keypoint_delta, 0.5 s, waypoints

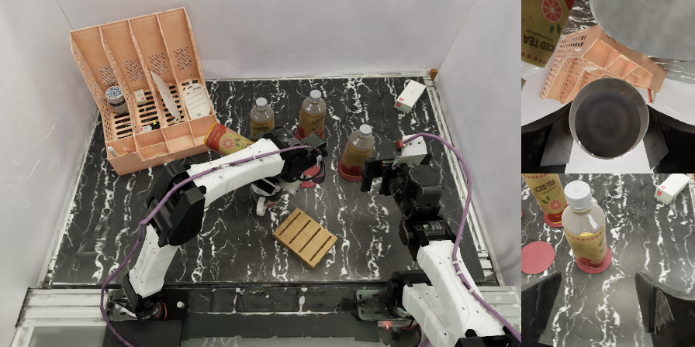R 278 776 475, -9 29 95, 100 -1 10, 91. L -60 780 520, -38 72 57, -50 36 -79, 67. Camera 938, -3 86 51, 100 3 0

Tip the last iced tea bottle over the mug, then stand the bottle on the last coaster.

R500500500 L496500497510480528470514463
